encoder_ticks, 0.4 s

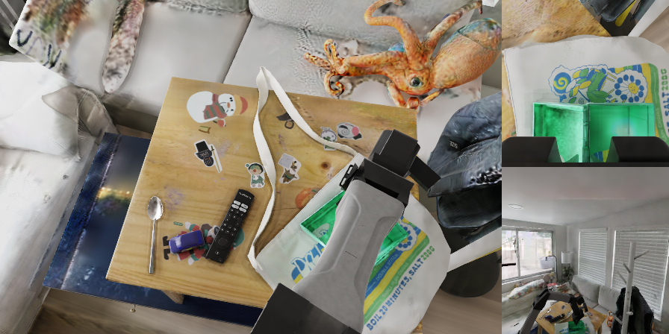R joints -14 117 93 -46 8 19, 417 -114 64, 30 -22 -93, -56 -83 1, 11. Camera 150 0 750, 42 14 -90, 31 -95 0
1887,3378,3104,1527,2136,2259,11

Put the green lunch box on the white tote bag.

1887,3378,3104,1527,2136,2265,28
